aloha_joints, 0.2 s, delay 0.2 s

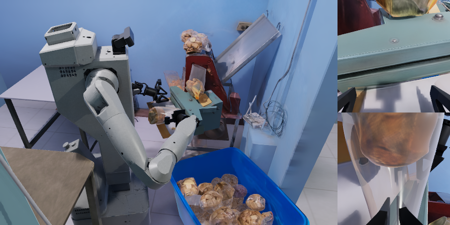R joints -42 -49 67 111 24 52 25, 376 36 56, -36 87 -33, 3 37 93, 8. L joints -41 4 6 -147 5 39 2, 364 246 71, 92 -2 -38, -3 -100 -2, 89. Camera 163 -1223 952, 12 82 -56, 99 -15 0
[-0.721, 0.066, 0.104, -2.572, 0.086, 0.677, 0.033, 0.99, -0.725, -0.851, 1.175, 1.939, 0.422, 0.907, 0.435, 0.09]

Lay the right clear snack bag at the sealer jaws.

[-0.721, 0.066, 0.104, -2.572, 0.086, 0.677, 0.033, 0.99, -0.725, -0.854, 1.176, 1.944, 0.424, 0.896, 0.431, 0.09]
